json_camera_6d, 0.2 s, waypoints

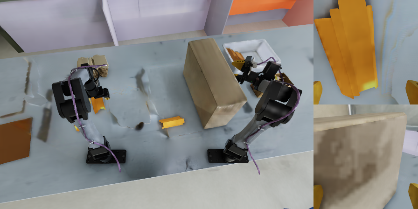R 397 -190 879, -82 -45 34, 56 -71 43, 92. L -346 -27 977, 1 50 87, 97 -23 12, 89. Camera 879, -1 -50 -87
{"right": {"position": [0.397, -0.190, 0.879], "rotation": [-0.042, -0.545, -0.838, 0.564, -0.705, 0.430], "gripper": 0.092}, "left": {"position": [-0.346, -0.027, 0.977], "rotation": [-0.258, -0.836, 0.484, 0.966, -0.227, 0.122], "gripper": 0.089}}

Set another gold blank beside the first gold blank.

{"right": {"position": [0.393, -0.190, 0.877], "rotation": [-0.038, -0.545, -0.838, 0.551, -0.711, 0.438], "gripper": 0.093}, "left": {"position": [-0.365, -0.034, 0.974], "rotation": [-0.350, -0.804, 0.480, 0.936, -0.310, 0.165], "gripper": 0.089}}
